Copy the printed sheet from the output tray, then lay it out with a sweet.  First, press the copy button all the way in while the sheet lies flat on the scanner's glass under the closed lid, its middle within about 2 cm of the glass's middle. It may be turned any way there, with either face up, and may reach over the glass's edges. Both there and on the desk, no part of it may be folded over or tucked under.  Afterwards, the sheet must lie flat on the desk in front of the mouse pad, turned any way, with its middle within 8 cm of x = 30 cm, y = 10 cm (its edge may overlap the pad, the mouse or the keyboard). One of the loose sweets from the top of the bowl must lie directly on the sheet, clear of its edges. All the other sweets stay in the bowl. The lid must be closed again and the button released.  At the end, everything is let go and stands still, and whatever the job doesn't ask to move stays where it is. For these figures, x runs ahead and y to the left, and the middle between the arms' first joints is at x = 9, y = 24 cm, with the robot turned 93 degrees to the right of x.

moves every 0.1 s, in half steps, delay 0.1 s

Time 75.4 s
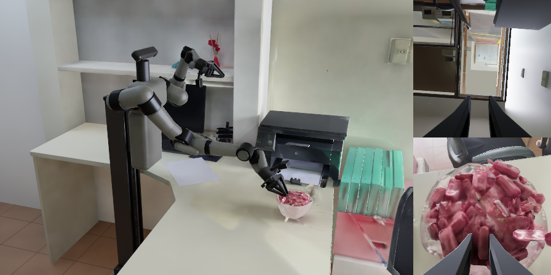C520 R578698616566563460449500414012e469652661 L516597730586538465536505593017e450637795

R500498500500500500495
R500500500500500500495
R498500501500500500495
R500500500500500500495
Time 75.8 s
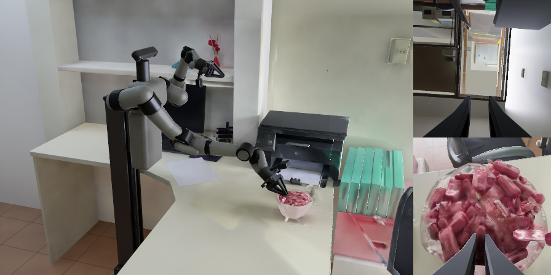C520 R578698616566563460449500414009e469652661 L516597730586538465536505593017e450637795

R498504501501500502495
R500500500500500500506
hold
hold
hold
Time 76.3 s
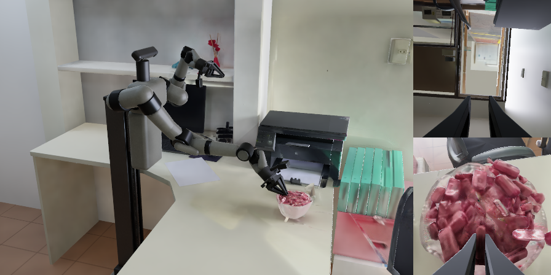C520 R578698616566564460449500414009e469652661 L516597730586538465536505593017e450637795

R500498500
R500494500
R498492501
R497492499
R501494502
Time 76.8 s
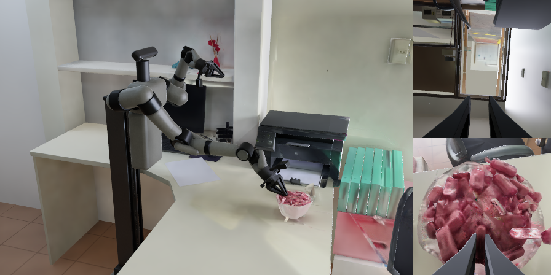C520 R577698615566564460448500414009e469652661 L516597730586538465536505593017e450637795

R503496501
R503496501
R503496501
R503496501
R503496501
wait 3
R500486500
R500476500
R473452519500490500500
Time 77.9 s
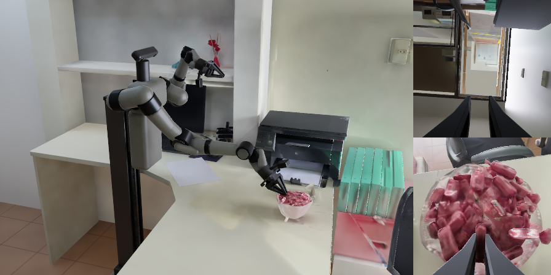C520 R577695615566564460449500414009e466655662 L516597730586538465536505593017e450637795

R444442538501480502500
R433470544502476499500
R432514540501476504500
R439536538500478506500
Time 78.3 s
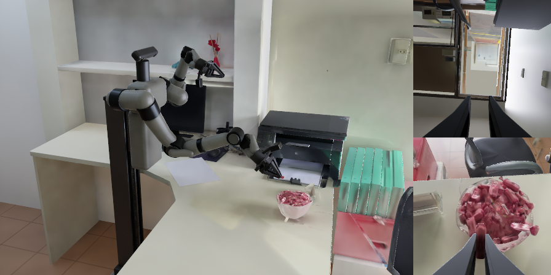C520 R570682624573561470461500408009e459663663 L516597730586538465536505593017e450637795

R446524544501474504500
R447508547500470500500
R455506540500476500500
R453516541501476502500
